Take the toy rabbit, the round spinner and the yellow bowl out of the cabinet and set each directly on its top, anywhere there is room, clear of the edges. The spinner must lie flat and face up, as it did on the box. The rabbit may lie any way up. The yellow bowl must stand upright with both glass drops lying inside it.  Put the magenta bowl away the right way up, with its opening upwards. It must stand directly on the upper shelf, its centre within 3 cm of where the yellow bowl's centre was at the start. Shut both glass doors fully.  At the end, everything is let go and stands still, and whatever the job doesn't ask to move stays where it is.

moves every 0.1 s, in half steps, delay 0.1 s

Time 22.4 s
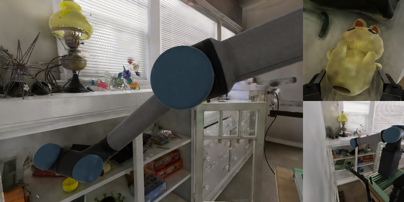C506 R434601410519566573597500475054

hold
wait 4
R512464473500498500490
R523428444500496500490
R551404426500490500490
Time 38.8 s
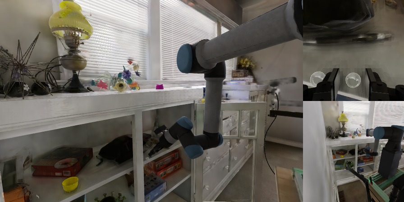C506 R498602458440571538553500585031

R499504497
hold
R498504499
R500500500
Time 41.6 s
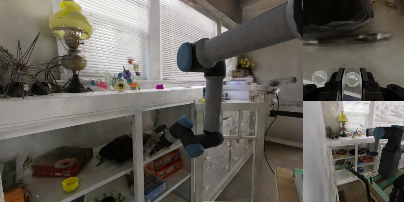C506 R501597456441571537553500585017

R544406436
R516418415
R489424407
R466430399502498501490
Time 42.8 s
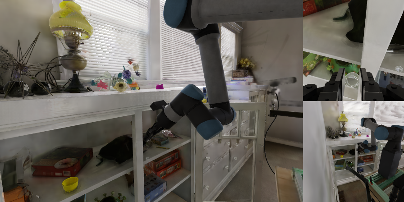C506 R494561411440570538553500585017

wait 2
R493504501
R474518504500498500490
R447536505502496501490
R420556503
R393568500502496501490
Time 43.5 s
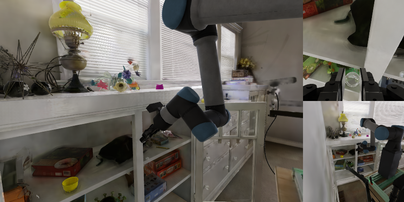C506 R486565412438569537551499586017

R372576493501494503490
R355578481501492503490
R347578469501494503490
R342572456503494503490
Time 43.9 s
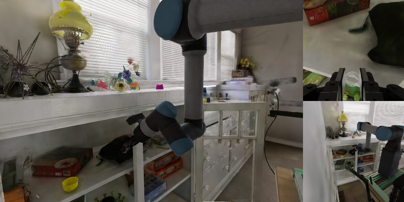C506 R461577411436568536548499588017

R344566443502494505490
R351558431502494505490
R364548426500494504490
R384540426501494503490
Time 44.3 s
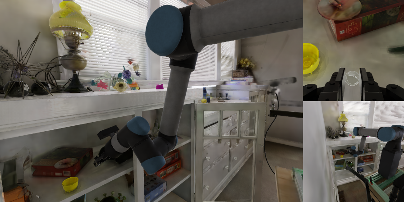C506 R433587400432564535545499589017

R408530432501494503490
R434524442
R461518460
R485514480
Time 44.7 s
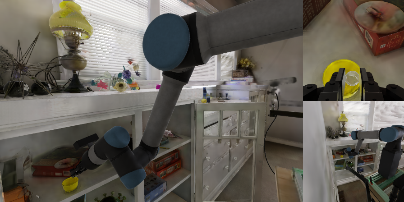C506 R419590390430563533543499591017

R499512493
R504510495
R504510495
R504510495
R503510497
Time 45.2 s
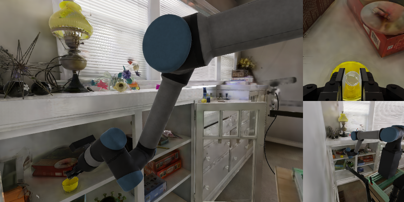C506 R418590390430563533543499590017

R503506497
R503504499
hold
hold
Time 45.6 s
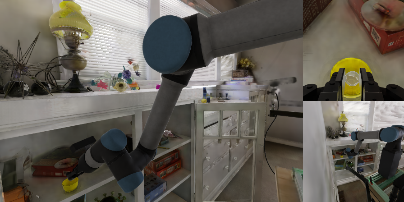C506 R419591389430563533543499590017

hold
R490506502
R480514504
R473520507
R480516506
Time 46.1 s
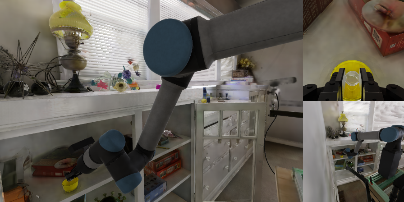C506 R416593390430563533543499590017

R488516503
R496518498
R501516498499500502514
R501508498499500502507
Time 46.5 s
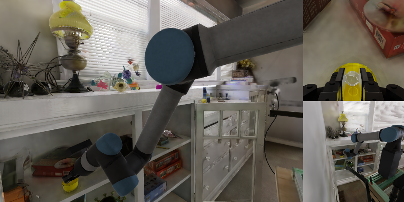C506 R414595390430563533543499590017

R500502500499500502507
hold
hold
hold
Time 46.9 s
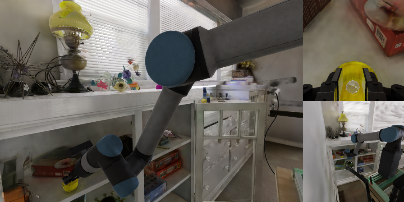C506 R414596390430563533543500590024

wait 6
R531470499
R563440496
R592420506499498497500
R592418519
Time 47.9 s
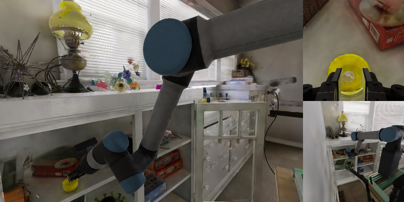C506 R424589390430564533542500591024

R597422528
R597422528
R594422529
R594420529500498500500
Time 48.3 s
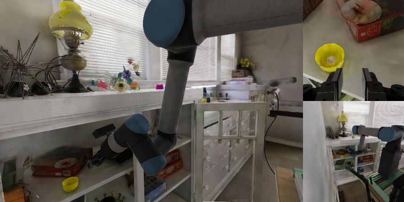C506 R442577394430564532542500591024

R594420529
R597420528
R597422528503498499500
R597422528
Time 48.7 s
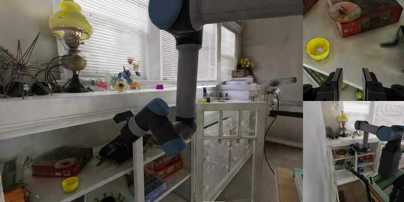C506 R460565398431565531541501591024

R597422528
R597422528500498500500
R599422529
R599422529
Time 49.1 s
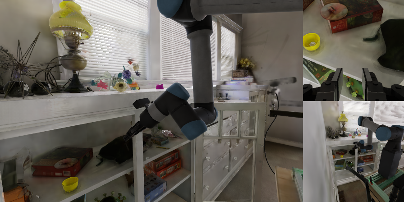C506 R479553403431566530540501592024

R599424529
R599424529501498498500
R599424529
R600424527
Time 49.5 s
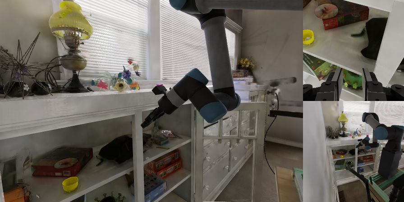C506 R497541408432567529539500592024

R600426525502498501514
R600426527500498500514
R563450520502498501513
R526474510
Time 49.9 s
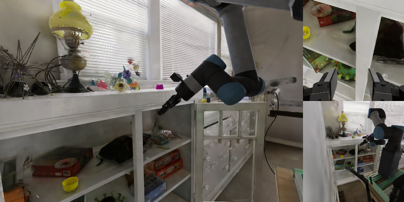C506 R514529412431567528539501592038

R500494500
R498496499
R500496500
R500496500
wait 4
R497508507
R486532527499500497500
R474570554
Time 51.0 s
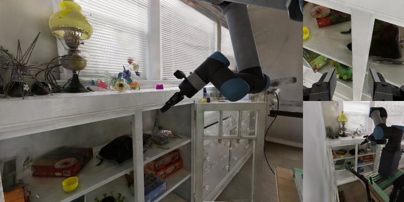C506 R513530414431567529538500592038

R461608577497498497500
R456640592
R452662597497496497500
R453678595
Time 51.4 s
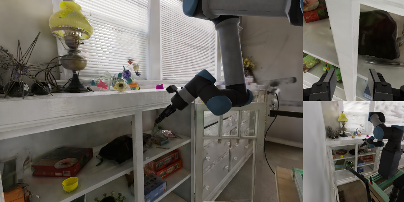C506 R506552430432568528537500593038

R454684587498496495500
R459680576498496495500
R467666560498496495500
R476642544
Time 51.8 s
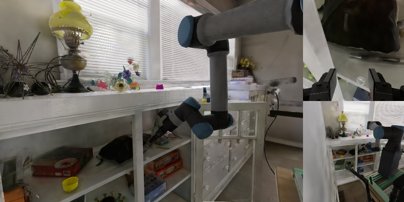C506 R498582445433570526535499594038

R483612528
R492574514496498498500
R497538501
R502516496
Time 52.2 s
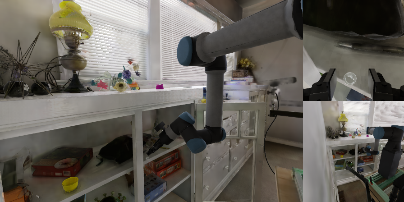C506 R495596449433570524534500594038

R502508495
R502508496
R502506496
R501504498
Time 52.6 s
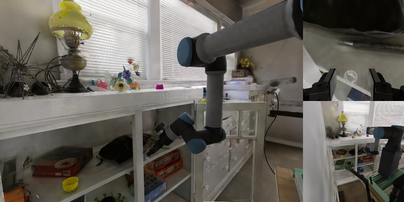C506 R495597449433571524534500594038

hold
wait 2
R494510499500504500500
R487520501500508500500
R480528500500510500500
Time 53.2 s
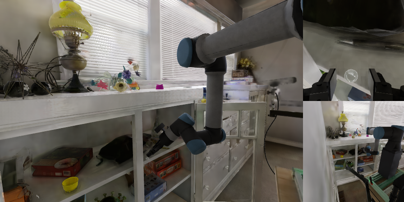C506 R495599449434571525536500593038

R482522501500508500500
R489516500
R496510500
R497506501500500500462
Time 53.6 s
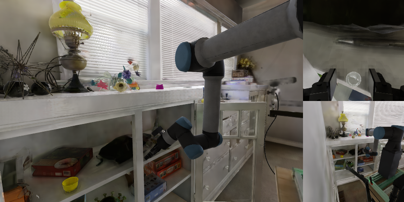C506 R493602449435571527539501592038

R497502501500500500462
R499500502501500498463
R500498500503500499479
R500498500502500501483
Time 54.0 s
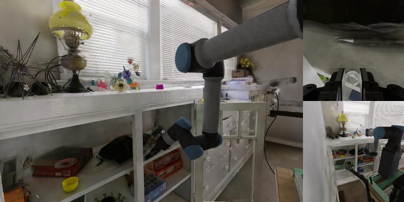C506 R492603449435571528539500592018

R498498499500500500483
R498500499500500500483
hold
hold
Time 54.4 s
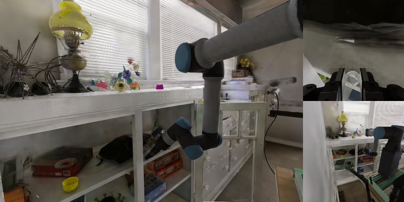C506 R492603449435571528539500592018

hold
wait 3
R521462492
R540424483
R557400462
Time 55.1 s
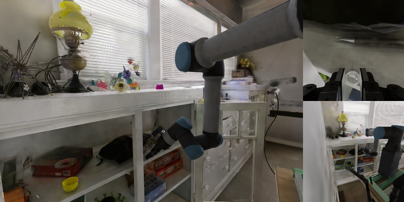C506 R496598447435571528539500592018

R554402448
R532412424503502503490
R508414414502502505490
R493446442
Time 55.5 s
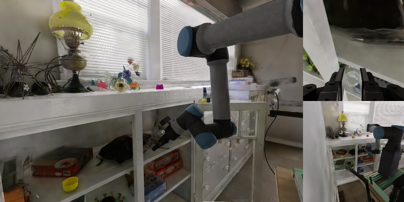C506 R502582434435570529540500592018

R495472478
R498494505
R498496504
R498496504
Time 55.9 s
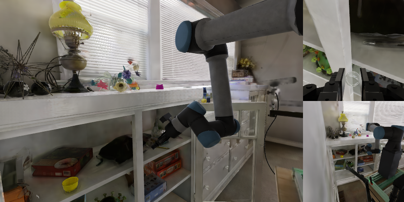C506 R502579431434569529540500592018

R498494504
R498496504
R498496504
R499500502
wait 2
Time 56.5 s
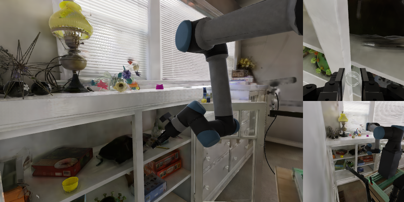C506 R502579431434569529540500592018

hold
R470522480502500501490
R407566430506502507490
R356604372507504514490
R371600363504506515490
R435556416500504509490
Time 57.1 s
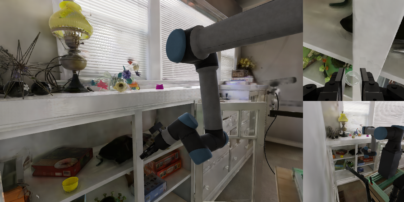C506 R482592415430564533542500591018

R484520471
R502504496
R502504496
R502504496
R502504496
R502504496
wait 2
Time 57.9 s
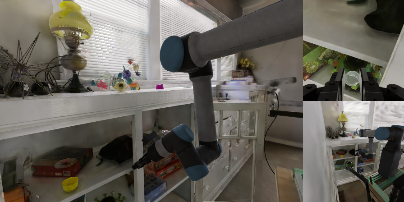C506 R480594411430563533543500590018

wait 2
R485504500
R443510494
R383514483501500498490
R329512461
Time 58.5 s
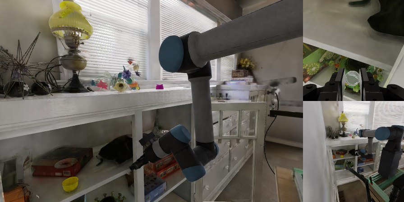C506 R471596410430563533543500590017

R294500436
R285484412
R298470398
R334466401
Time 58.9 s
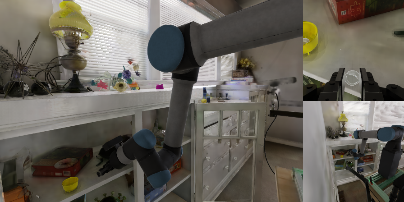C506 R434594397430563533543500590017

R392474428
R451488463
R490498489
hold
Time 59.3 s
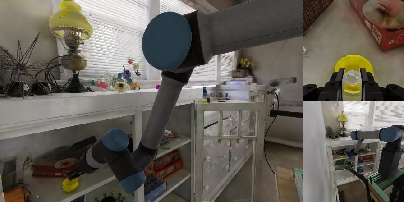C506 R420590388430563533543500590017

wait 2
R491506505
R483512508
R478516510
R483516510
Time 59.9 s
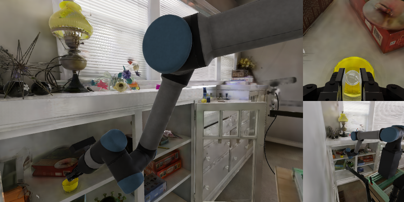C506 R418592389430563533543500590017

R488512508
R493514506
R497516503
R499516502
